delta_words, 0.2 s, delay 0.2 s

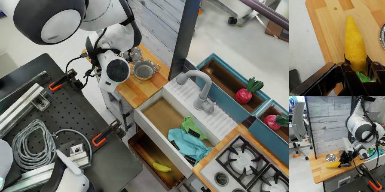R -143 852 603, -19 78 59, 93 -6 37, 28. Camera 881, 0 88 47, 100 0 0

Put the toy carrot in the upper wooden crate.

R right 35 up 30 near 56 tipnear 1 ccw 7 tipright 9 close 27
